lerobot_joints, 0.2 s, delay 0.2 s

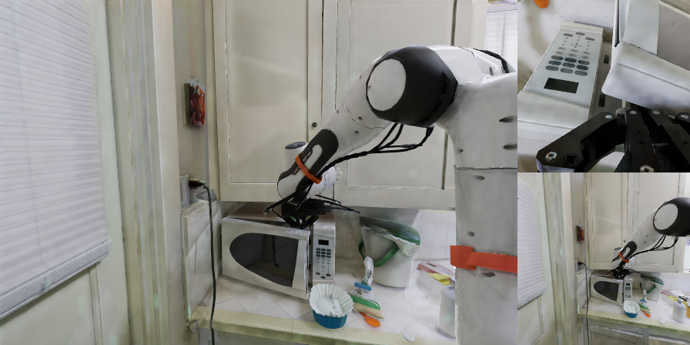R joints 14 5 -28 -123 -19 145 39, 603 -177 243, 23 -30 -93, 64 76 -8, 0. Camera -78 423 561, 85 -52 -11, -52 -85 0
{"j1.pos": 14.4, "j2.pos": 4.5, "j3.pos": -28.0, "j4.pos": -122.9, "j5.pos": -19.1, "j6.pos": 144.6, "j7.pos": 39.3, "grip.pos": 0}

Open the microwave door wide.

{"j1.pos": 15.2, "j2.pos": 2.4, "j3.pos": -27.8, "j4.pos": -125.5, "j5.pos": -22.7, "j6.pos": 144.9, "j7.pos": 43.2, "grip.pos": 0}
